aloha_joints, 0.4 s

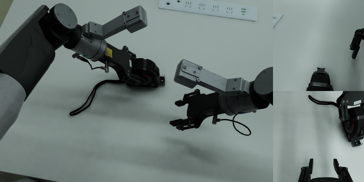R joints 46 28 -48 -68 5 22 67, 502 -47 58, 7 64 -76, 99 -11 0, 46. L joints -60 16 55 -34 -11 12 -64, 606 68 51, 18 -65 -74, -97 -26 -1, 44. Camera 107 -17 821, 49 9 -86, 18 -98 0
[-1.044, 0.285, 0.961, -0.594, -0.200, 0.201, -1.110, 0.63, 0.798, 0.497, -0.838, -1.190, 0.084, 0.393, 1.172, 0.66]

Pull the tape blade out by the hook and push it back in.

[-1.029, 0.389, 1.031, -0.753, -0.241, 0.133, -1.226, 0.40, 0.798, 0.497, -0.838, -1.190, 0.084, 0.393, 1.172, 0.64]
